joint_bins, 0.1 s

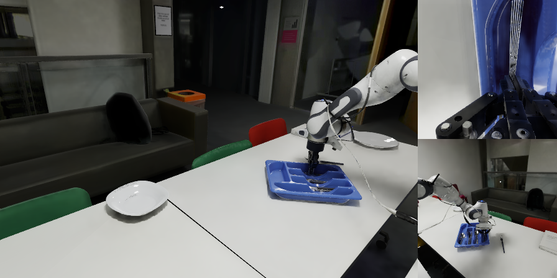R joints -17 45 0 -96 0 141 -58, 646 -198 20, 0 0 -100, -66 75 0, 7. Camera 81 898 615, 72 -59 -37, -63 -78 3

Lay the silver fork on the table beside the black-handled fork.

128 122 128 126 128 124 128 0
